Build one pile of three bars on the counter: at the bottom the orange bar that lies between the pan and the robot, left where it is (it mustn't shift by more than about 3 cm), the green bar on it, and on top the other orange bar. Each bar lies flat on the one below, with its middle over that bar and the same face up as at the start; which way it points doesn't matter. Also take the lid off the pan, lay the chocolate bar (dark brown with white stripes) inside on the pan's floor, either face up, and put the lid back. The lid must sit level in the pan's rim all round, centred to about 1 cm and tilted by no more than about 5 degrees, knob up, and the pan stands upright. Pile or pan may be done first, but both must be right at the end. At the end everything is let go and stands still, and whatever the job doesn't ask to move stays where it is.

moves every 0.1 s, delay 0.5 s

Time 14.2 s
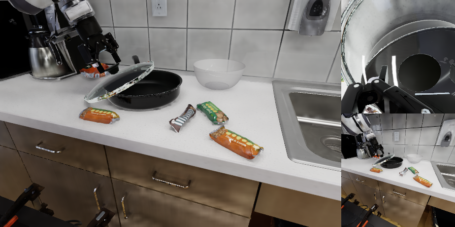C528 R449550424540591497540486591088e422439317

R502500498500500500460
R501499498500500500460
R501499498500500500460
R501499498500500500460
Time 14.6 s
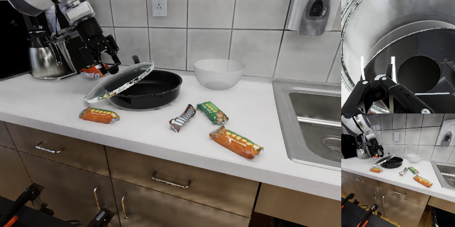C528 R449551424541591498539485591069e422439317

R501499498
R501499498
R501499498
R501499498
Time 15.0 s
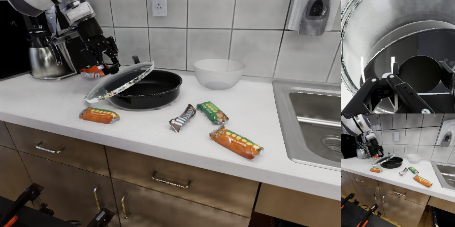C528 R449551424541591498539485591059e422439317

R501493499500500502490
R501486499500500504490
R500480499501500511490
R498474499501500518490
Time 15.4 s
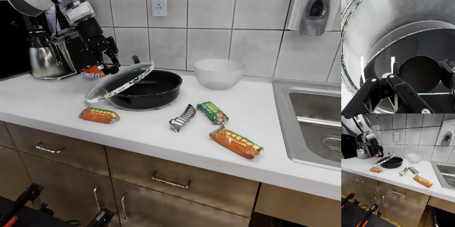C528 R449551424541591498539485591059e422439317

R495469500501499524490
R494465501502498526490
R491464504502498526490
R489463506502497526490
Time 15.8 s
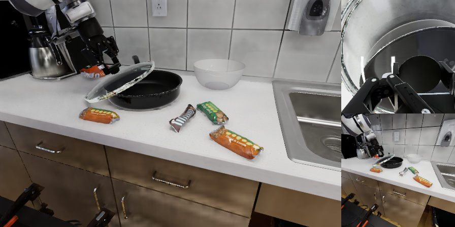C528 R450551424540592498540485590059e423439316

R487470507501497519490
R486476507501496512490
R485481507500496507490
R483484507500497506490
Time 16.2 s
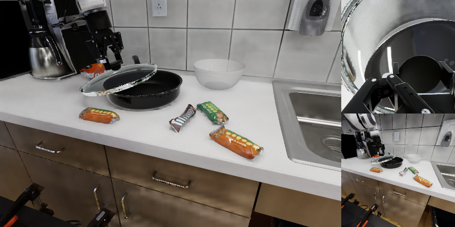C528 R452546422520598498545493589059e426437313

R484484507500497505490
R486484506500497505490
R490485505500498504490
R494489504
